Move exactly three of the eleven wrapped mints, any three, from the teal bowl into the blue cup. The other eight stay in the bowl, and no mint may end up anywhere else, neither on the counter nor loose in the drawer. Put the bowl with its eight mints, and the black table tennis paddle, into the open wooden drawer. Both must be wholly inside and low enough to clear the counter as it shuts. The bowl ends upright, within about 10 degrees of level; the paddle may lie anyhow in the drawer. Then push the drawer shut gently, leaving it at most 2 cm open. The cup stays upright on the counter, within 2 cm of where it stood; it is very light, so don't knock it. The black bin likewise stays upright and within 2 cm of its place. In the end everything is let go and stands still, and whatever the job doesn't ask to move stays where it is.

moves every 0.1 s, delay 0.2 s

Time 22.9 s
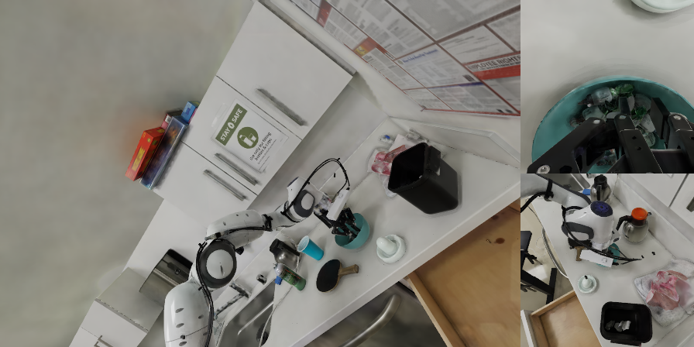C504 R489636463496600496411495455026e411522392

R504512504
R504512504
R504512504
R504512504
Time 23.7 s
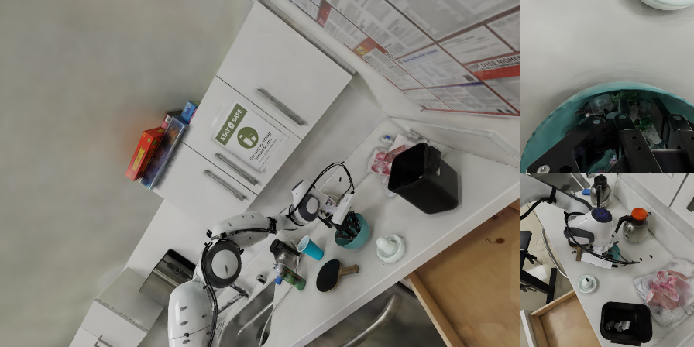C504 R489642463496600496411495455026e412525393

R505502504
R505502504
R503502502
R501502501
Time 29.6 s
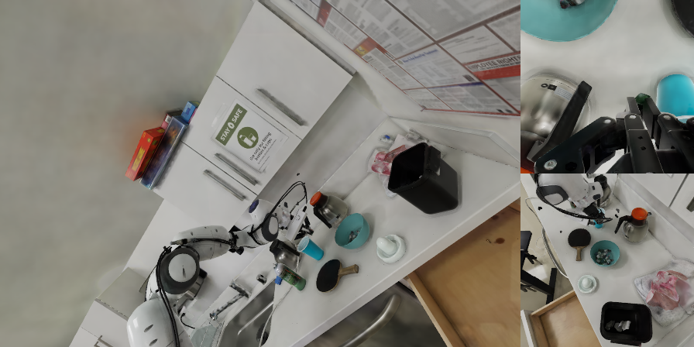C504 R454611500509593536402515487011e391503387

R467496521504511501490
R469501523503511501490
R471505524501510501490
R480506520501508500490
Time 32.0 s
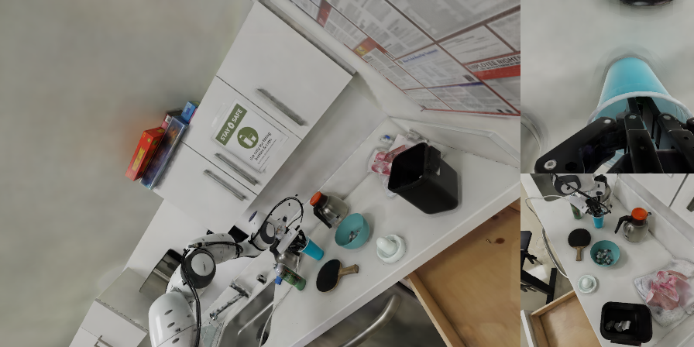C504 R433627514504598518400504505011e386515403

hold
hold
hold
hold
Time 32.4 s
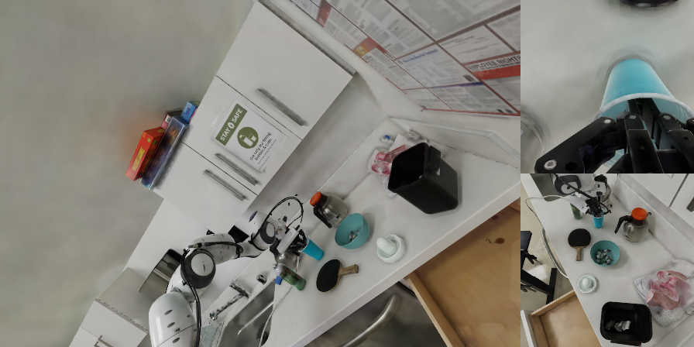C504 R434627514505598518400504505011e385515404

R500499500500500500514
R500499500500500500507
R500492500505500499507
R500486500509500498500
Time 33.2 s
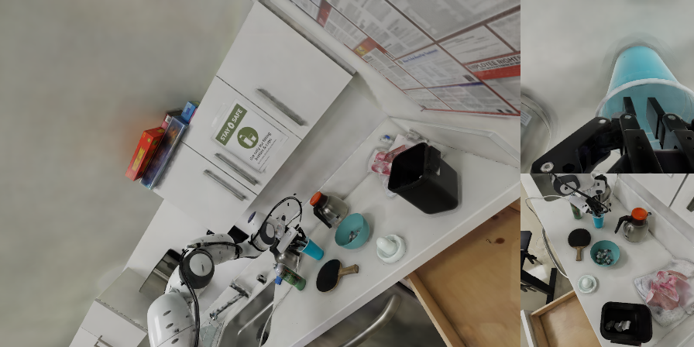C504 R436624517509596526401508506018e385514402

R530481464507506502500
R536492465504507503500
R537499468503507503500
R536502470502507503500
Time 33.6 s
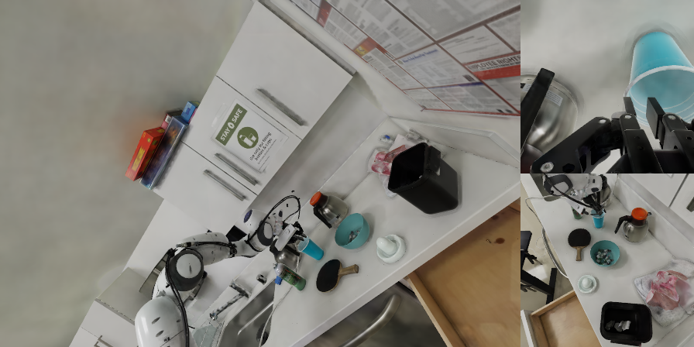C504 R443615512513593535401508514018e386507396

R524501478502504502500
R524502479500504502500
R527504478499505503500
R532507476498507503500
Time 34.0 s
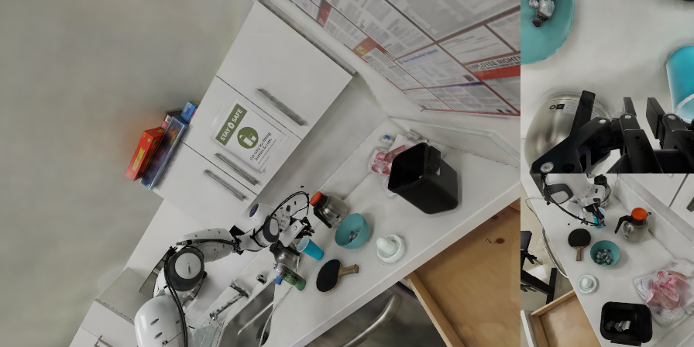C504 R455615505514593534403506523018e389507393

R527506481499506503500
R530508482498507503500
R531510483496508503500
R536511482495509503500
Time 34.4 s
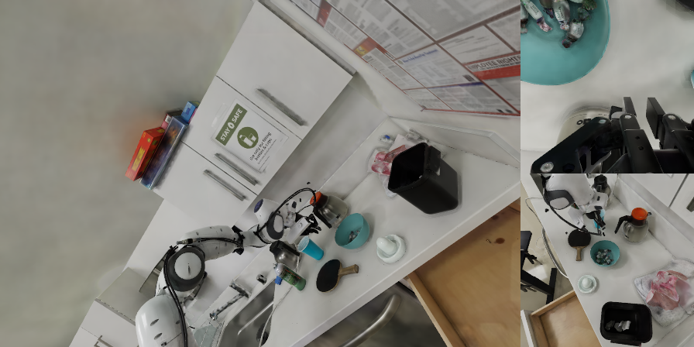C504 R464617497515594530404506528018e392507392

R530509487496507502500
R532511487495507502500
R534513485494508501500
R540515482492509501500
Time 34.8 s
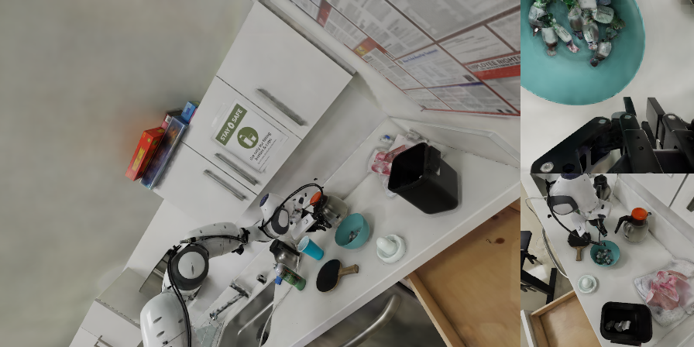C504 R473620491515596524407505536018e394510393

R533512486494507500500
R533513487494507500500
R530512488494507500500
R529512488494507500500
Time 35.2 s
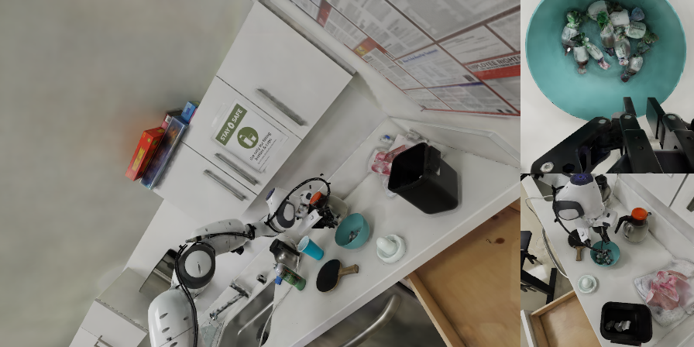C504 R482623486515597516410507543018e398514395

R528511490495506500500
R524510492496505500500
R517507495498504500500
R514506496498503500500
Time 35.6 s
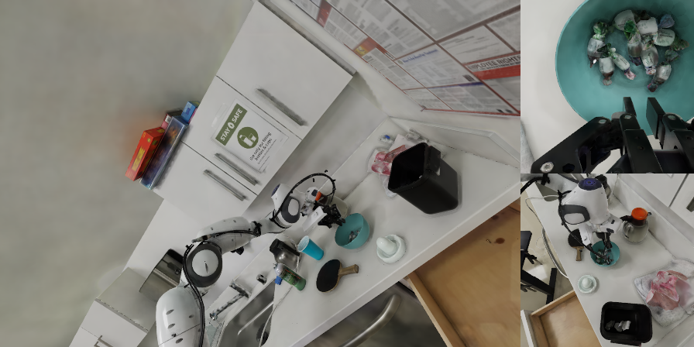C504 R490626481516598509413510548018e400518398

R512505496498503500500
R512504496498502500500
R513504495498502500500
R513505495498502500500
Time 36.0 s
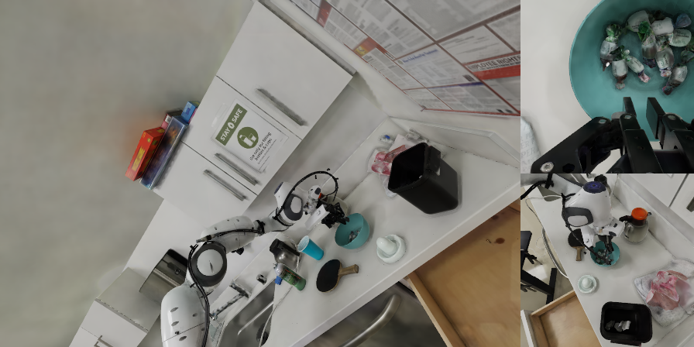C504 R493628480517598506415512551018e402521399

R513505495
R511505496499502500500
R508504497
R506503498
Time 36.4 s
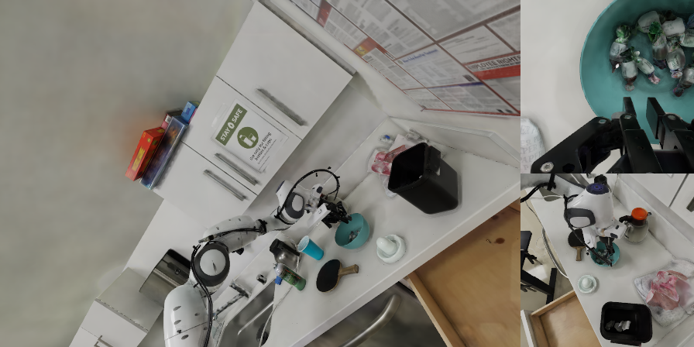C504 R496629479517598503416513552018e403523400

R504502498
R504501498
R503501498
R503501498
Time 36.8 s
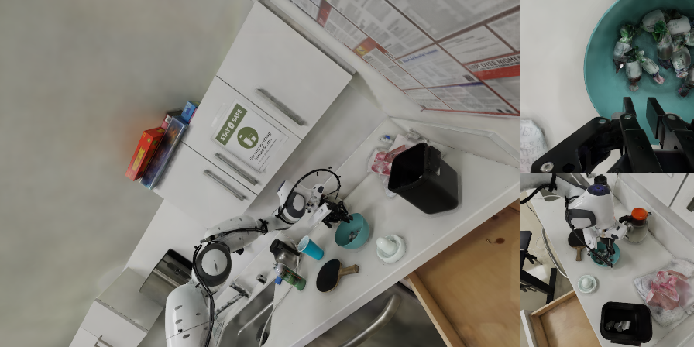C504 R497629478518598502416514553018e403524400

hold
hold
R498501502
R498500502
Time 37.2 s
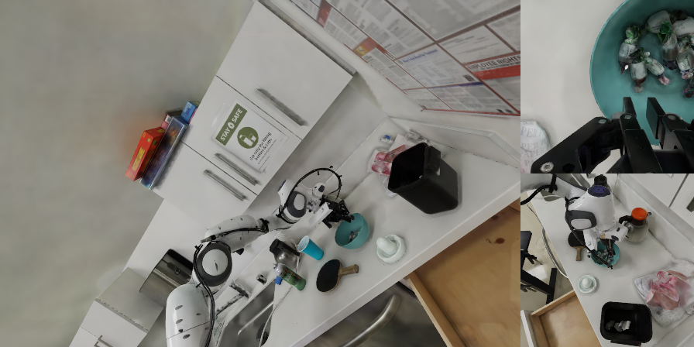C504 R498629477518598502417514553018e404524400

hold
hold
hold
hold
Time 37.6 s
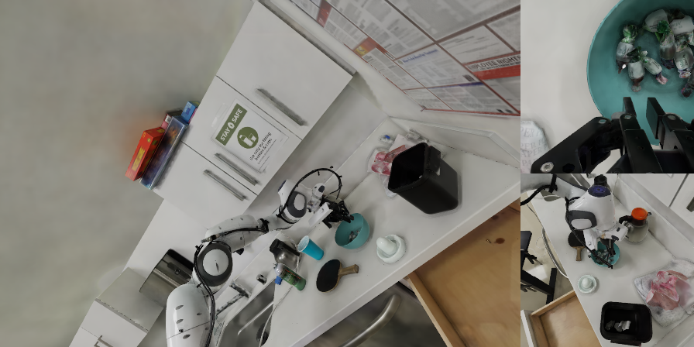C504 R497629478517598503416513553018e404524399

R500510499500500500507
R499519499500499500507
R499528499500499500506
R500530501
R502525502
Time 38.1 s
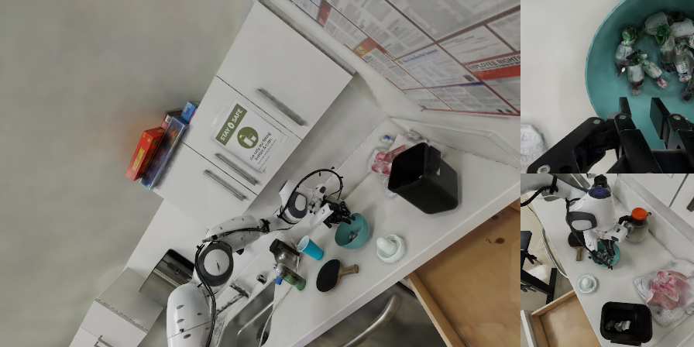C504 R497632478516599502416513553026e404525400

R504520504502498498500
R504516505502498498500
R505510505502499498500
R505509505502499498500
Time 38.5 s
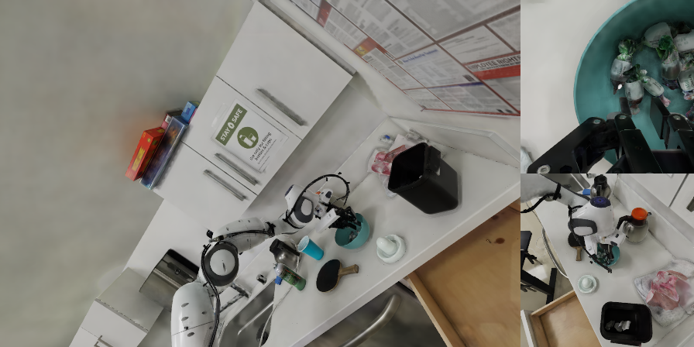C504 R496640477515599500416513553026e406528401

R505509505502499497500
R505509505503499497500
R505510505503499498500
R504511504502499498500
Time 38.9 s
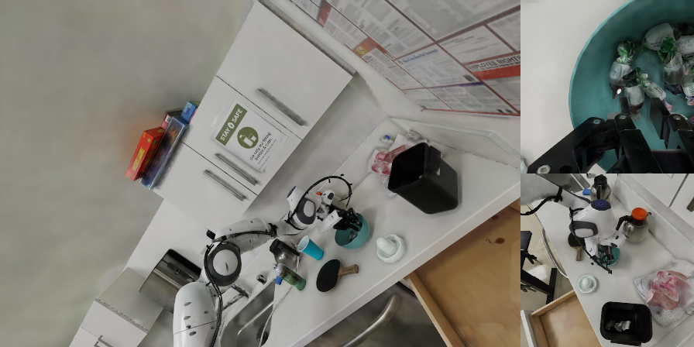C504 R496643477515599500416513552026e406530402

R503512503
R503511503
R502511502
R501510502
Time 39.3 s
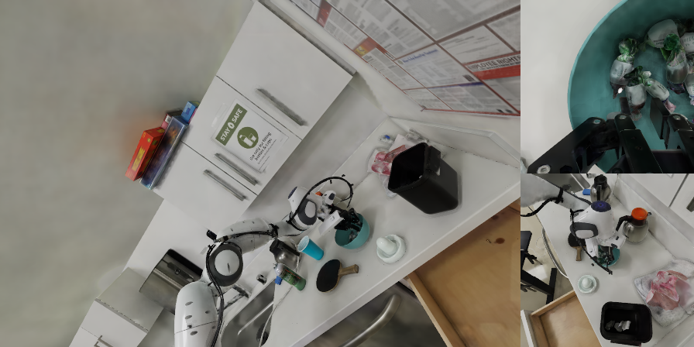C504 R497644477516599501416513552026e407531402

R501509502
R502505503502499498500
R503501504503499498500
R503500503
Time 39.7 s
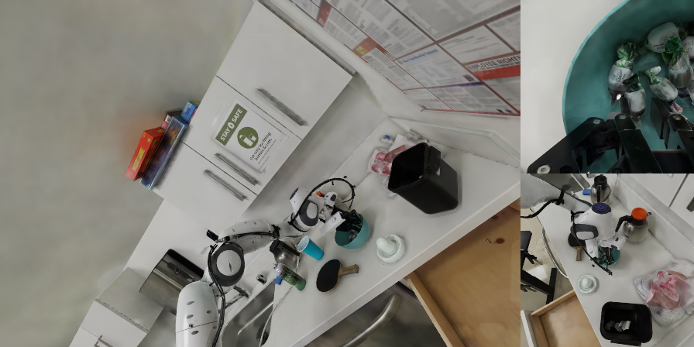C504 R496646477515599500416513552026e407532402

hold
hold
R498501498
R498501498
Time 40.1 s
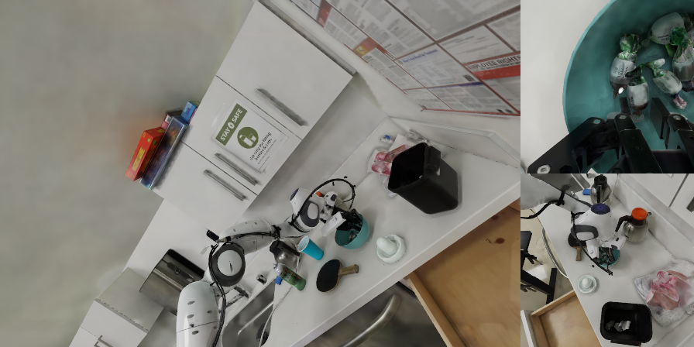C504 R498646478517598502416514552026e407533403

R498500498
R498499498
R498499499
R498498499
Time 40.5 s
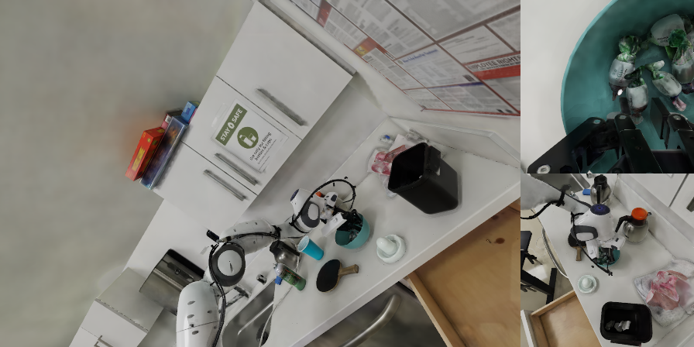C504 R498647478518598503416514552026e407533403

R499498499
R499498499
R499498499500500500474
R499497500500500500474
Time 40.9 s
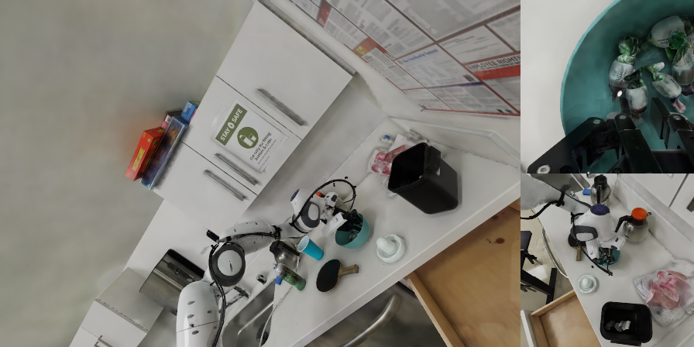C504 R497647478517598503415514551026e407533402

R499497500500500500476
R499498500500500500482
R499491500500500500482
R499485500500500500482
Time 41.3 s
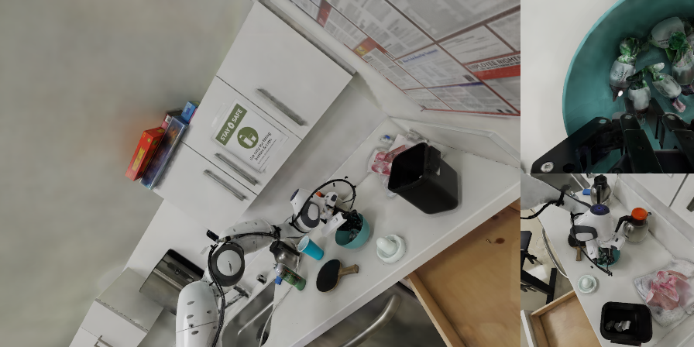C504 R497646478517598503415513552018e407532402

R499475500
R498469499
R497461498
R496455496497500501490
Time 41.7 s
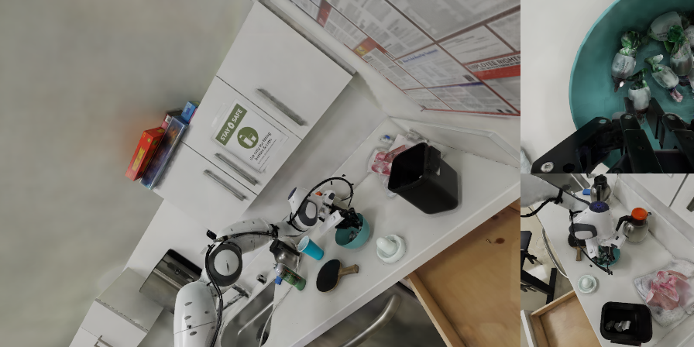C504 R498642479518598504415513552018e406530401

R495466495497500501490
R496480494496500501490
R496494493496500501490
R497502493496500501490
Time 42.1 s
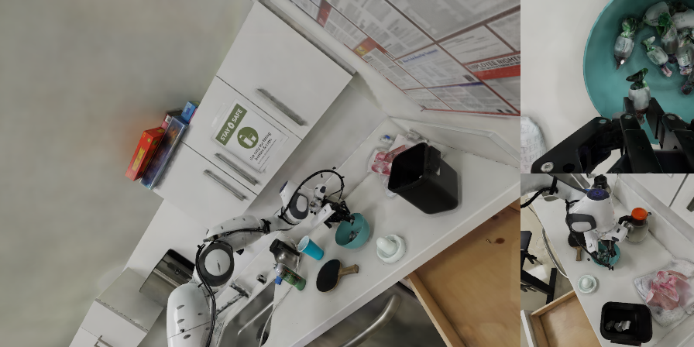C504 R498630480518598506415512552018e405524399

R498504494496500500490
R498502495496500500490
R499500497496500500490
R501499498
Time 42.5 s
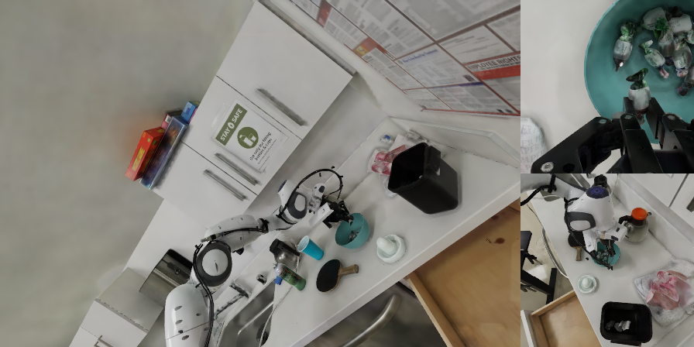C504 R497629478517598505415512552018e404523398

R503498500
R504498501
R504499502
R503500502
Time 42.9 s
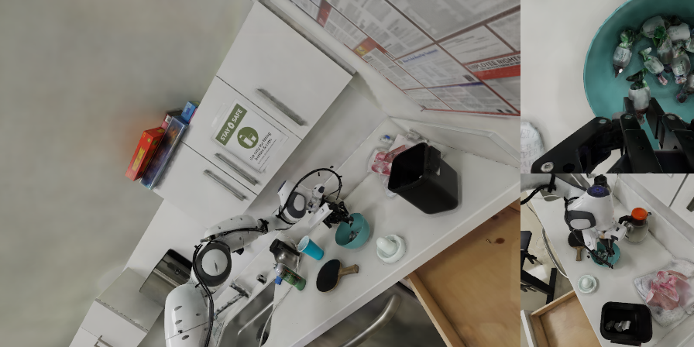C504 R496629477517599502415513551018e404523399

R502502502
R501503502
R501503502
R501503502
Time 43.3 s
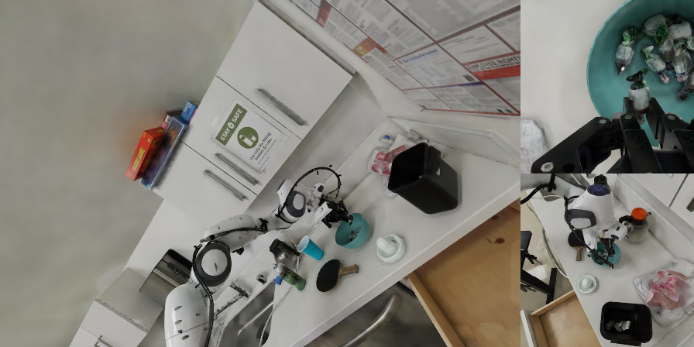C504 R497628477517599502415513551018e404523399

R501502501
hold
hold
hold
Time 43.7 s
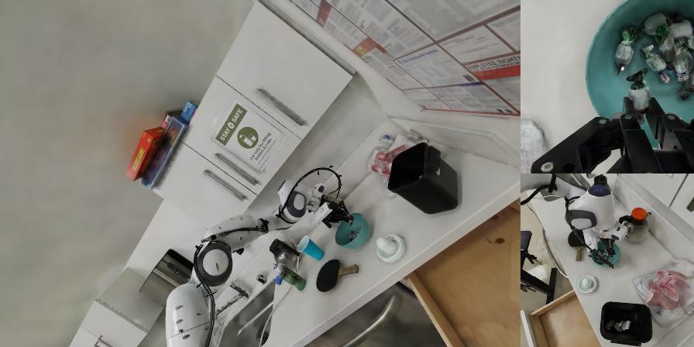C504 R497629478517599502415514551018e404524399

hold
R493495504504503500490
R486491509507505501490
R476483516512508502490
R465477521516511504490
R465478516515509504490
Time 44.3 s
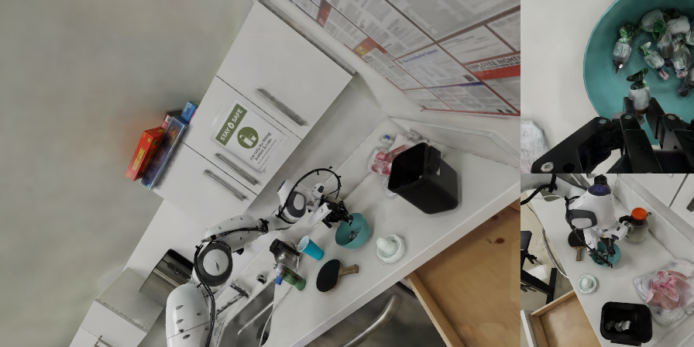C504 R497629479517598503417513554018e404523399

R461476514516510505490
R459475514517511506490
R462478511515510505490
R459478511515511506490
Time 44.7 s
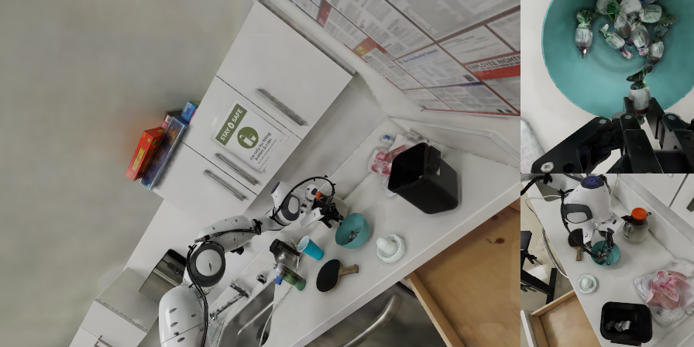C504 R489623487516598515423503563018e401519398

R456478513515513506490
R458480512514512506490
R455483514512513506490
R454485514511514506490
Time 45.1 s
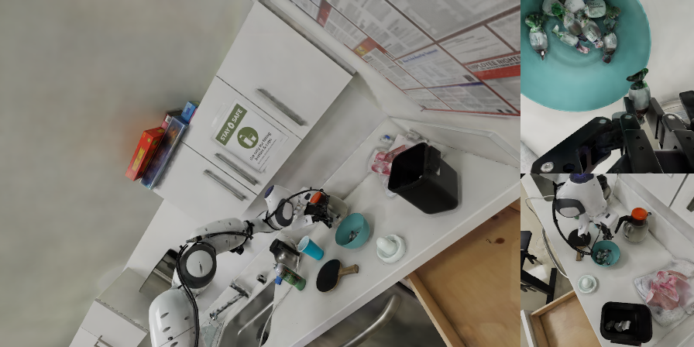C504 R480618494513595526430490571018e397513395

R454486515510515506490
R453489516509515507490
R453490517508516507490
R454492517507517507490
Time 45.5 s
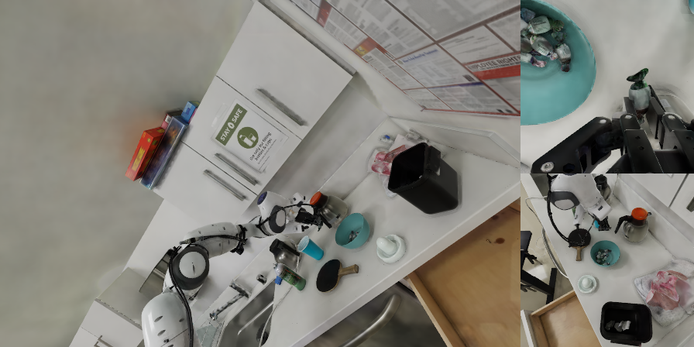C504 R469614501512593533441480578018e392510395

R454493517506517507490
R455494517506517507490
R457495516506517507490
R471495508505513505490
